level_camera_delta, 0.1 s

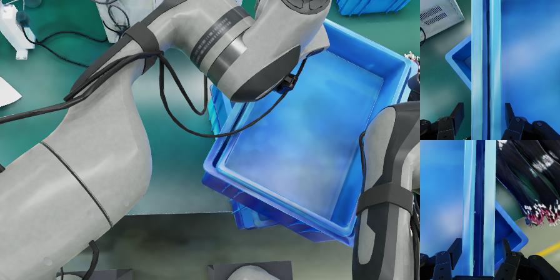R 422 672 195, 7 99 14, 89 0 -45, 58. L 157 674 330, 7 99 14, 89 0 -45, 58. Camera 1167, 9 96 28, 100 -9 0

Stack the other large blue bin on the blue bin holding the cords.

R501508500498500501501 L501507501499500501499
